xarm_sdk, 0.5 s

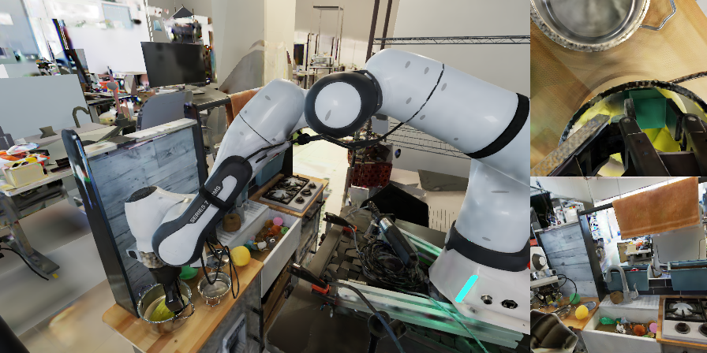R 602 317 39, -12 -3 -99, -78 62 8, 29. Camera 143 604 669, 49 -75 -44, -84 -54 0
arm.set_servo_cartesian([601.9, 317.3, 39.1, 175.6, -5.4, -127.8])
arm.set_gripper_position(293)

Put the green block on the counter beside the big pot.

arm.set_servo_cartesian([596.4, 319.9, 109.6, 175.3, -6.1, -131.3])
arm.set_gripper_position(0)
